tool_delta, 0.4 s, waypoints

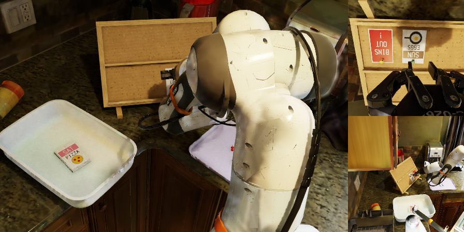R 62 693 942, -18 60 78, -97 1 -24, 36. Camera 837, 5 68 73, 100 -8 0

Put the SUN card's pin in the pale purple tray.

R489493551501496501501
